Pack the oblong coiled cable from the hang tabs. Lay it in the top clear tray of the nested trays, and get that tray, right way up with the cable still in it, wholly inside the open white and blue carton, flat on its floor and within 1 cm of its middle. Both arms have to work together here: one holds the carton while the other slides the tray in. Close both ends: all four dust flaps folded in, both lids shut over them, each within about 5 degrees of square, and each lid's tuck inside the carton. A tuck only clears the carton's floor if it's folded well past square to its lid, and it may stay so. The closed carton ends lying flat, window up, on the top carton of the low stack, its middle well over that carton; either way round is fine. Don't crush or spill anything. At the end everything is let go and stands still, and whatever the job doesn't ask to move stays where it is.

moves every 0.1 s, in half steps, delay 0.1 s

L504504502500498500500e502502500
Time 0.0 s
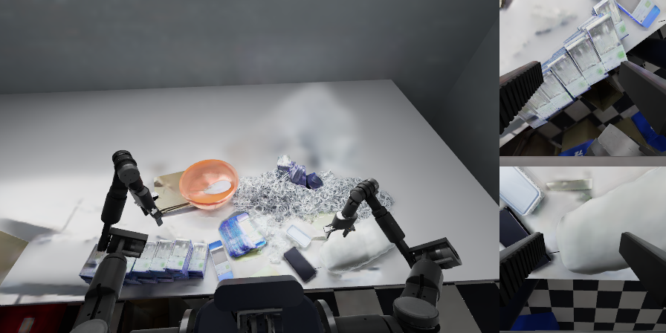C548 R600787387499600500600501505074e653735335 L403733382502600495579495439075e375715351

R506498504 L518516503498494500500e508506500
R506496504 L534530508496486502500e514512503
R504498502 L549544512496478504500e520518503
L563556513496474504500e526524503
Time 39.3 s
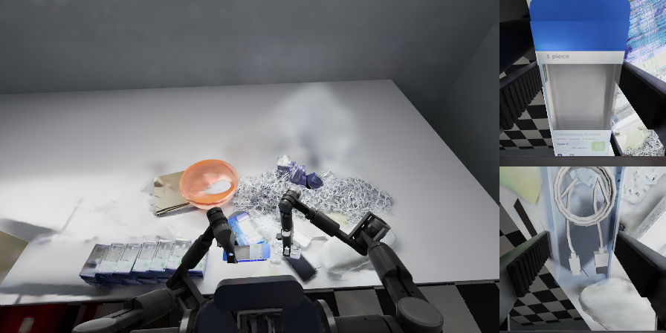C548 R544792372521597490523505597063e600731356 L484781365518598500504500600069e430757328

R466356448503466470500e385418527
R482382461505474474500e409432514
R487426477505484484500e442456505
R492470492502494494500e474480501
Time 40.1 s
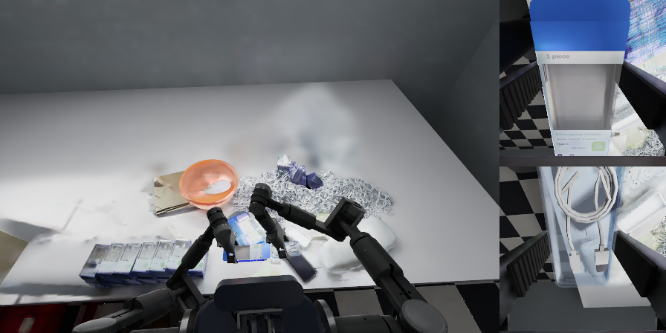C548 R540767364540592498505500600063e580717360 L484781365518598500504500600069e430757328

R494498504500492496500
R488498509500482494500
R484498509500480494500
R486498509500482494500
R486498505500490496500e484476503
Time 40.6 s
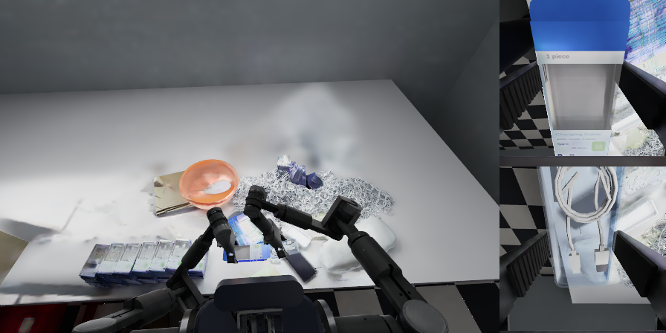C548 R538767365544590503491501600063e577714360 L484781365518598500504500600069e430757328

R486500503e488480501
R492500504
R494500504
R496500508
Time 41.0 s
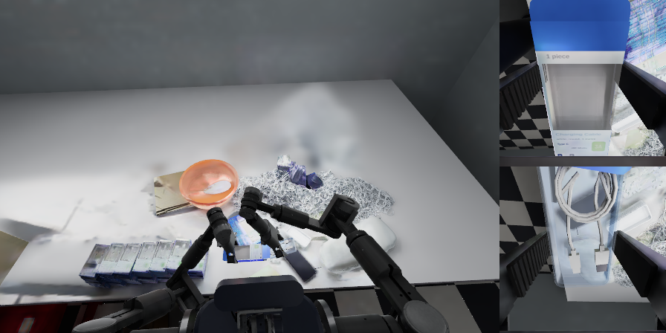C548 R536767366545589504490501600063e574712361 L484781365518598500504500600069e430757328

R494498504500504500500
R492496498500506498500
R490498496502506498500
R492500496502506498500
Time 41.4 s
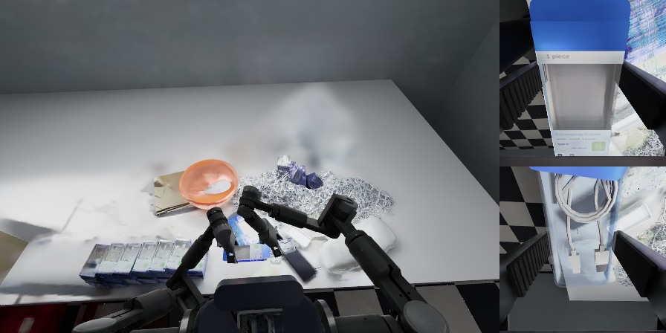C548 R534767366546589503494500600063e573711360 L484781365518598500504500600069e430757328

R494500494e494490502
R494500494500504500500e498488502
R496500498
R496500498500504500500
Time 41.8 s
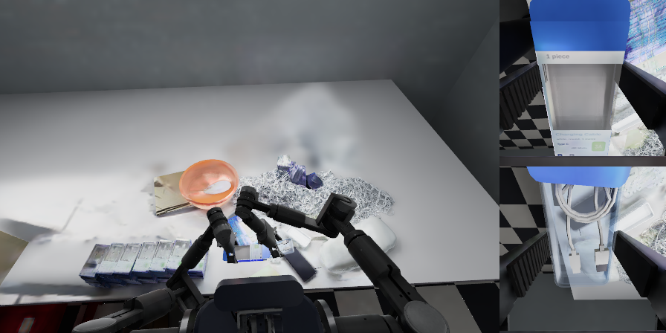C548 R533767365546589502497500600063e572710360 L484781365518598500504500600069e430757328

R496500496
R496500496500504500500
R496502496
R498502498
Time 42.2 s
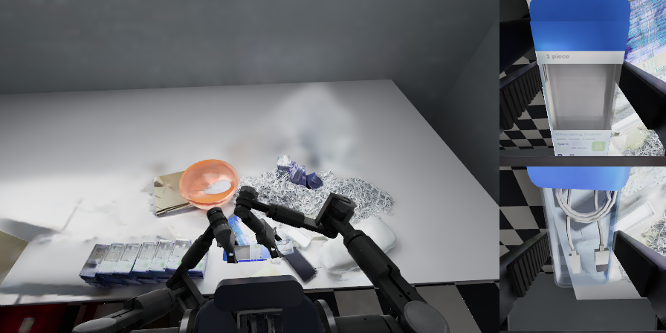C548 R533767365547588501499499600063e571710360 L484781365518598500504500600069e430757328

R496500498500502500500
R496500498500504498500
R494500498
R494500498502504500500
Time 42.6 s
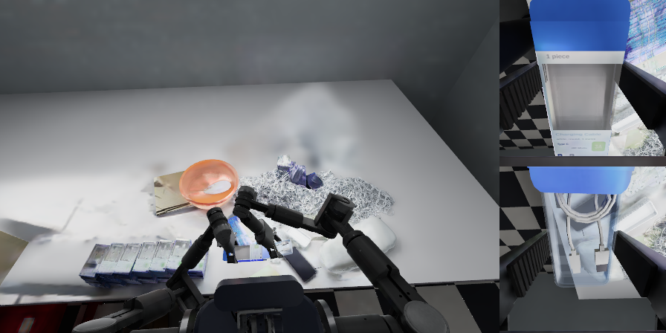C548 R532767364547588500501500600063e570710360 L484781365518598500504500600069e430757328

R494500498
R496502498e500490502
R496500498500502500500e500490502
hold
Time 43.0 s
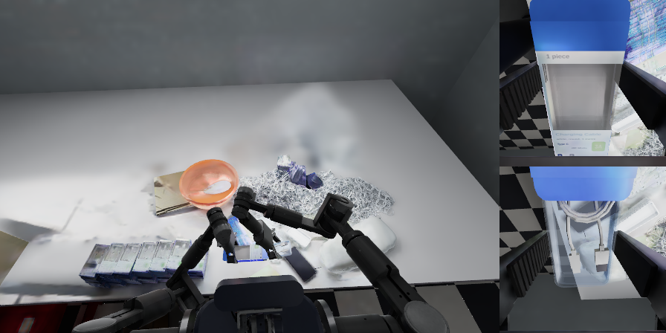C548 R531767364547588500503499600063e569709359 L484781365518598500504500600069e430757328

hold
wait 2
R496502502500500502500
R492502502
R496502500500500506500
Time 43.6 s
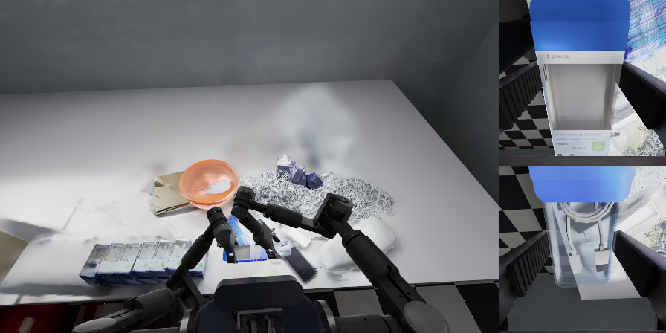C548 R530768364547588499503499600063e570709360 L484781365518598500504500600069e430757328

R500500500500500510500
R502500502500500510500
R502502500500500508500
R498504500502500506500
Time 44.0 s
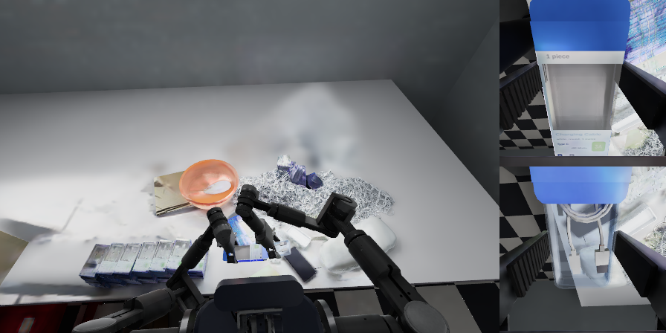C548 R530768364541591500503499600063e573710360 L484781365518598500504500600069e430757328

R496506502502500506500
R494508502500500508500
R494508500500500508500
R494506500500502508500
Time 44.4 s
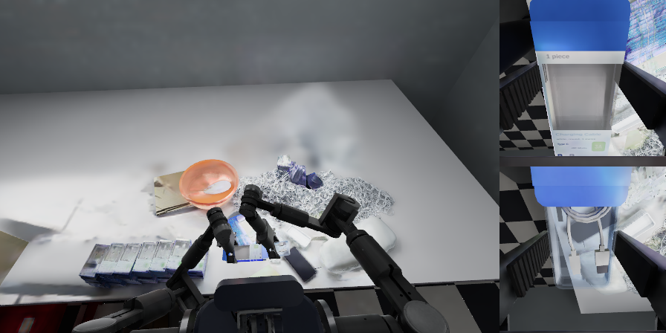C548 R529769364536593500503499600063e575711361 L483782365517599500503500600069e430757328

R494508500500502508500
R496506500
R496504500500500504500e508494504
R494504502e510492504
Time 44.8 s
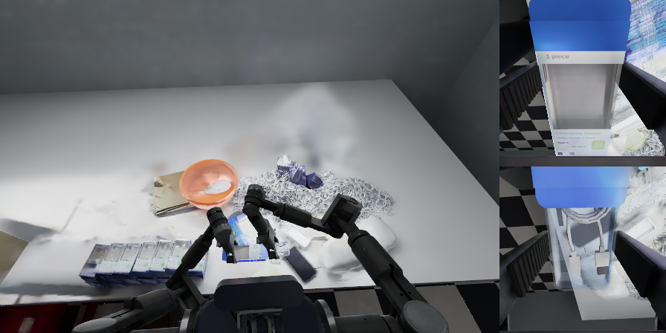C548 R528770364532595499504499600063e577712361 L483782365517599499504500600069e430757328

R496504502502500504500
R494502500
R494502500500500504500
R494504500
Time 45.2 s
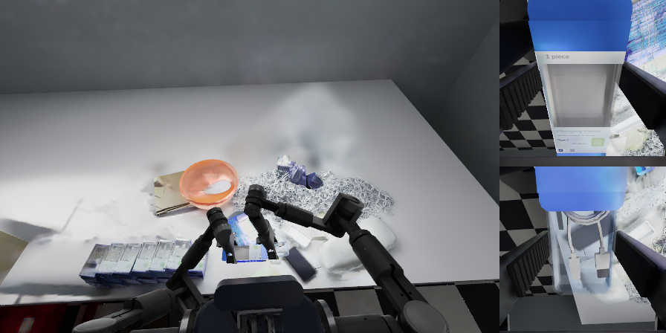C548 R527771364530595500503499600063e579712362 L483782365517599499503500600069e430757328

R496504502
R496504500500500504500
R494504500
R496504500500502504500
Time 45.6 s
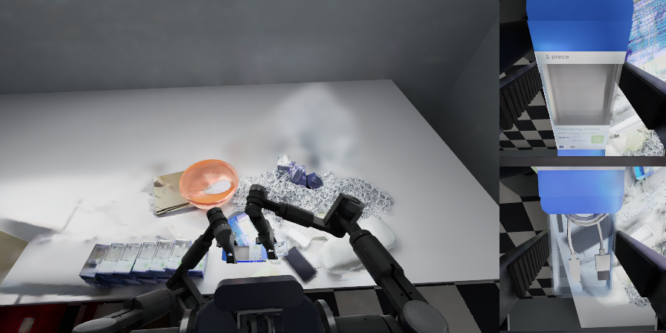C548 R526771364528596500503499600063e579712362 L483782365517599499503500600069e430757328

R494502500
R494502502502500504500
R494504500
R496504500
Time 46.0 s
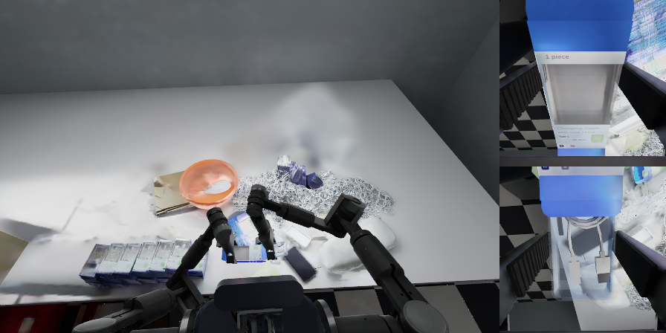C548 R526772364526597501503498600063e580713362 L483782365517599499503500600069e430757328

hold
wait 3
R500500500500500502500
R504500498500500504500
R506500500
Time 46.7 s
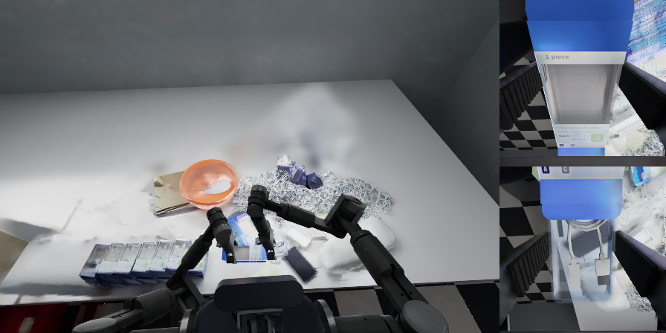C548 R525772364524597501503498600063e581713362 L483782365517599499503500600069e430757328

R506500500500500502500
R504502500
R504502500500500506500
R504502500500500508500
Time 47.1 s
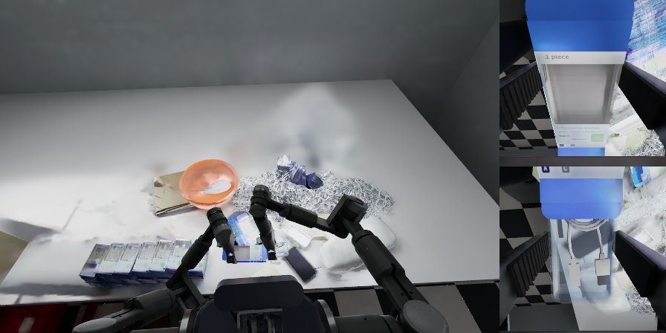C548 R526772364522598501503498600063e584714362 L484782365517598499503500600069e430757328

R506504502500500508500
R504504500500500510500
R506504500500500508500
R506504500500500508500
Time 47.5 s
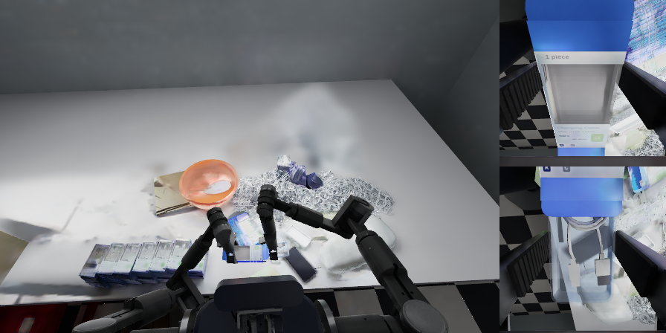C548 R527773364515599501503499600062e589716362 L484782365518598499503500600069e430757328

R504504500502500508500
R506504500502502510500
R506504500500502510500
R506504502
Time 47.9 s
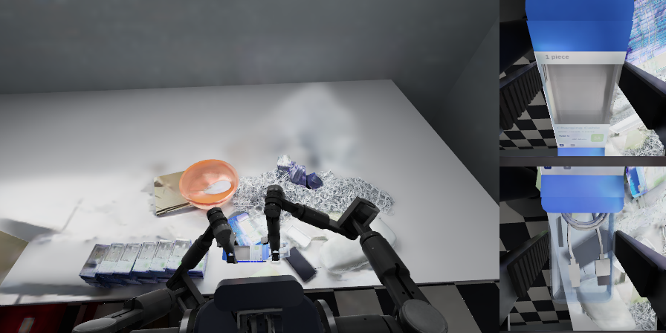C548 R527773364508600501503498600062e593718362 L484782365518598499503500600069e430757328

hold
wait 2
R500498500
R502498500500498502500
R502498500
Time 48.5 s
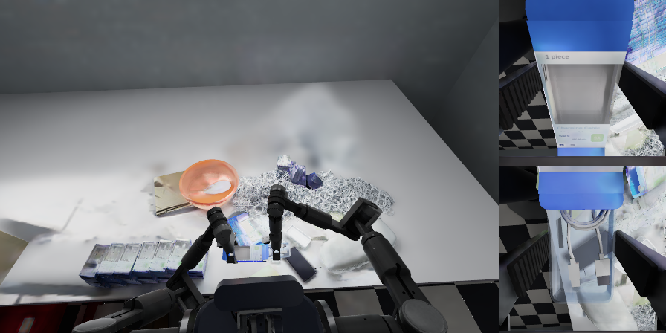C548 R527773364507600501503499600062e596719362 L484782365518598499503500600069e430757328

R502496500500500504500
R500498500501500512500
R502504500501500516500
R504506500501500514500
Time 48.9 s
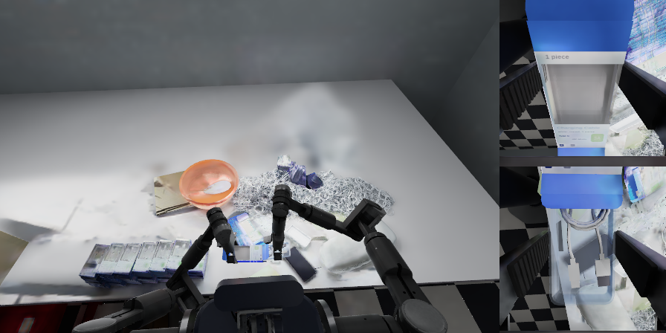C548 R527773364500600502503498600062e600720361 L484782365518598500503500600069e430757328

R502506500501500512500
R502506500500500510500e538502496
R502506500500500510500e540498496
R506504502502500506500
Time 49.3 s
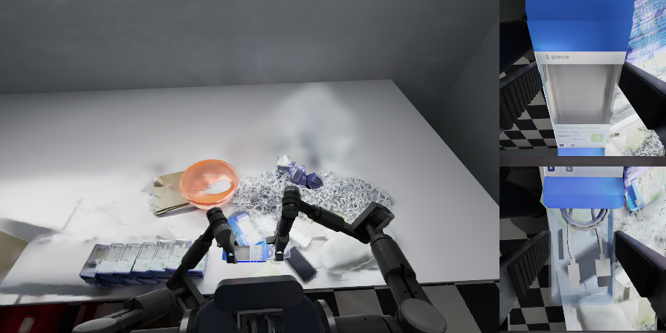C548 R527774364491600502503499600062e607723360 L484782365518598500503500600069e430757328

R504504502500500506500
R500504502500500508500
R498504500500500508500
R498504500500500508500
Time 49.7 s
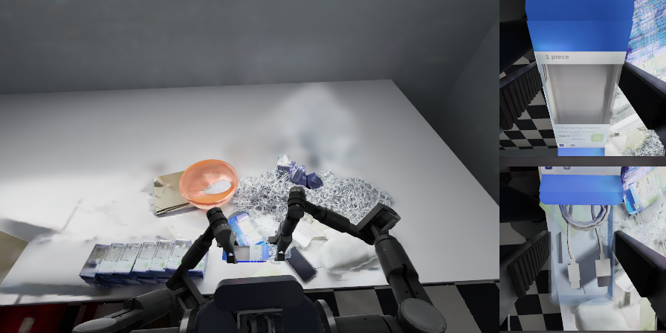C548 R527775364486599502503499600062e612723359 L484782365518598500503500600069e430757328

R498504500502500508500e528494497
R500506500502500508500e530490497
R502504502502500506500
hold
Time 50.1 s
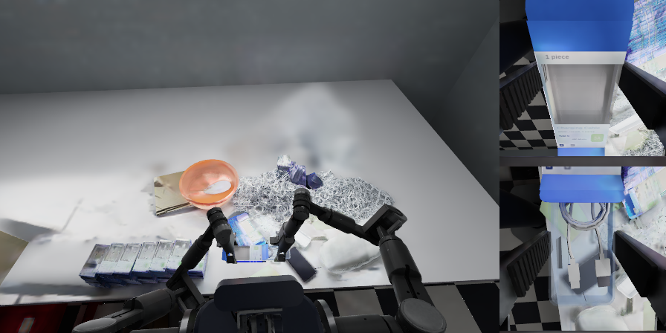C548 R527776364481598503503498600062e617724358 L483782365517598499503500600069e430757328

hold
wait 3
R498500500500500506500
R496502500500500510500
R496504500500500508500
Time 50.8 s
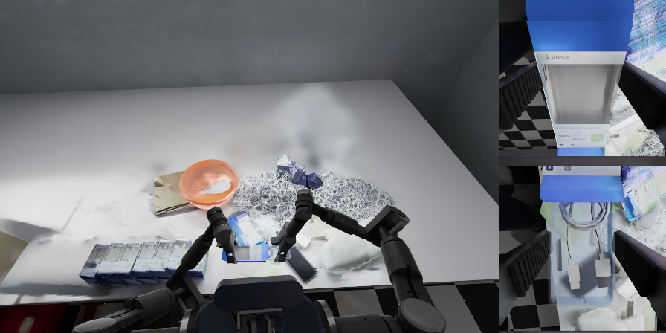C548 R527777364477597502503498600063e620724357 L483782365517599499503500600069e430757328

R498504500500500506500
R496504500500500506500e522488499
R496504500500500506500e522484499
hold
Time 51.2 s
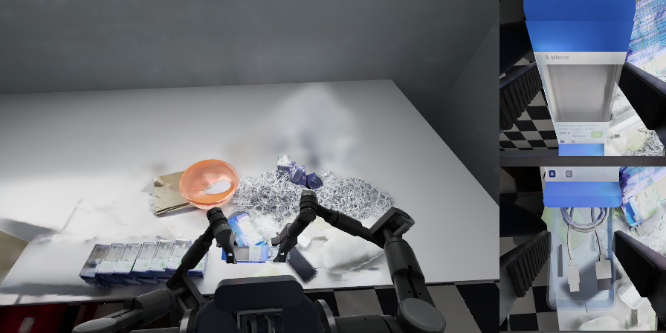C548 R525777364472596502504499600063e623725356 L483782365517599499503500600069e430757328

hold
hold
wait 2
R506500500
R514500501
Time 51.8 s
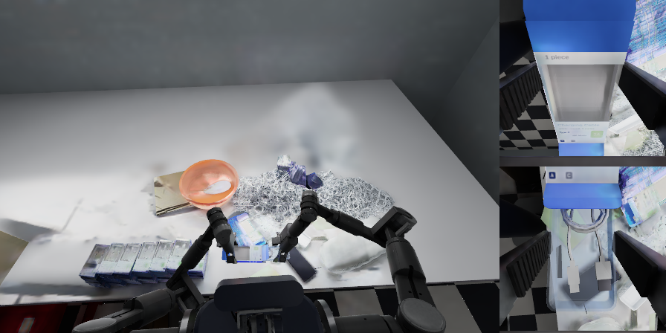C548 R526777364472596502503499600063e625724356 L483782365517598499503500600069e430757328

R518504501502498504500
R518504501
R518506499500502504500e538484492
R512504501e536480494
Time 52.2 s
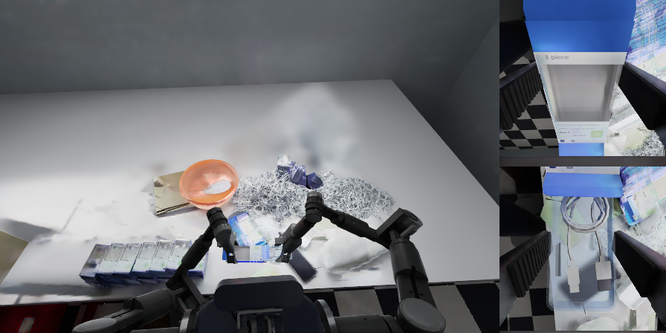C548 R528778364468595502502498600063e630724354 L484782365518598499503500600069e430757328

R518506503500502504500
R512504501500500506500
R514506501500500504500
R512506501500502506500e533486490
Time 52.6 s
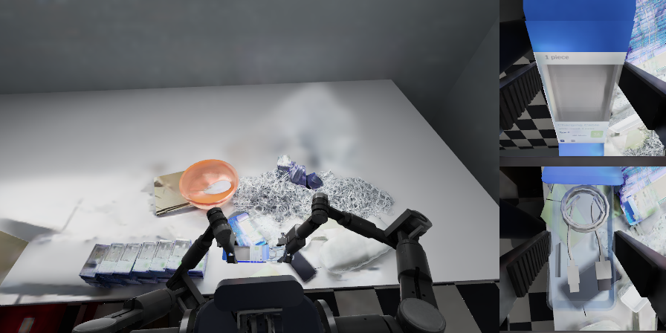C548 R530778364465594503502498600063e637722352 L484782365518598499503500600069e430757328

R510506500e535480490
R514504503500500502500
R510502500502500504500
R510504500500502504500
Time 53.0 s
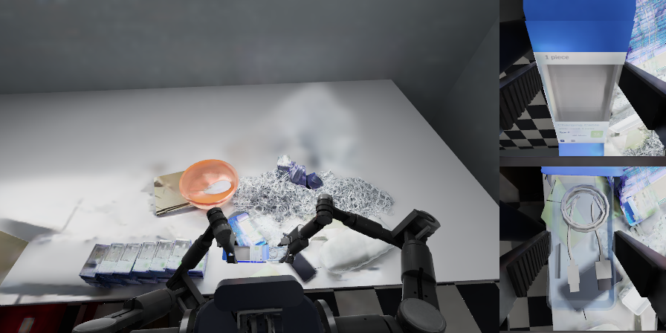C548 R531779363461592502503498600063e642719350 L484782365518598499503500600069e430757328

R512504503500500504500e524478493
R506504502
R510506502500502502500
R506504500500502504500e524474493
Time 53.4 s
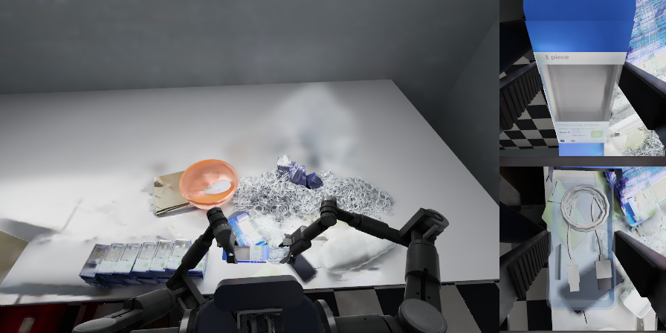C548 R532780364458591503503498600063e647715349 L484782365518598499503500600069e430757328

R508504500500500504500e526468493
R510502502502500504500
R508504502
R508506502500502504500
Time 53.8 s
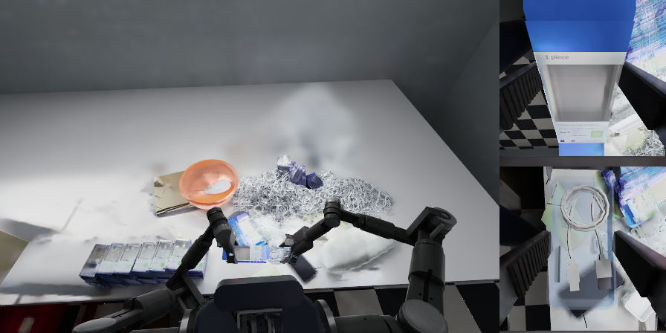C548 R533780364455589503503498600063e651711348 L484782365518598499503500600069e430757328

R504504500500500506500e520482491
R508504500e520478491
R508502502500502502500
R504502502
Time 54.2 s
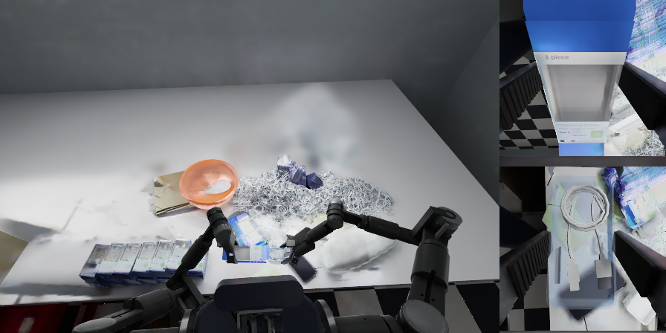C548 R534781364452588503503498600063e654709346 L484782365518598499503500600069e430757328

R504502500
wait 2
R496502500
R492500500500500502500
R492500500
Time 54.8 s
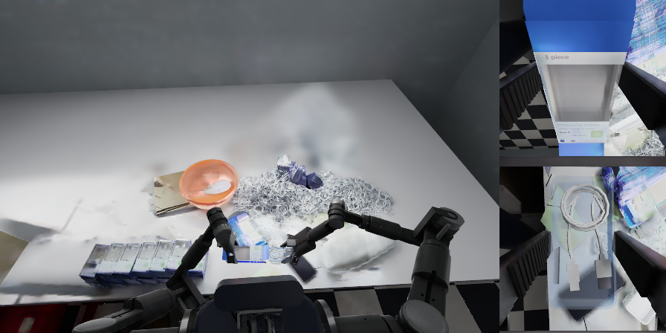C548 R533781364451587503503498600063e654709346 L484782365518598499503500600069e430757328

R494500502498500502500
R492500500e502480504
R494502500500500502500e502474504
R498500502
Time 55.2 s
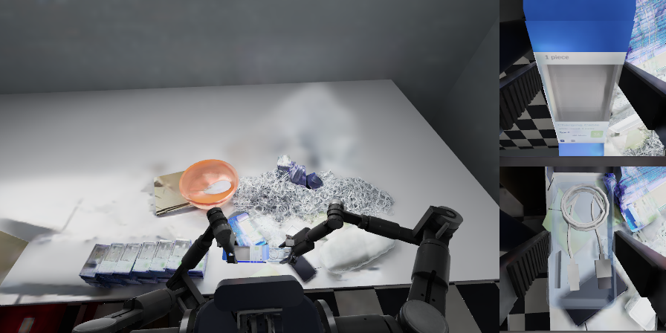C548 R532781364450587502503499600063e654708346 L484782365518598499503500600069e430757328

R498500502
R496500502
R494500502500502502500
R494500502e502480504
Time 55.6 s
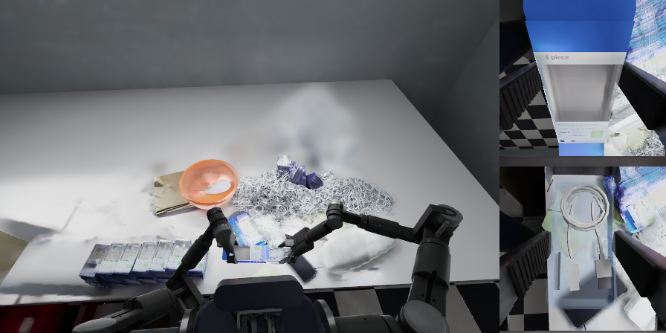C548 R531781364449586503504499600063e654706347 L484782365518598499503500600069e430757328

Re500474506
R500500502
R496500502
R494500500
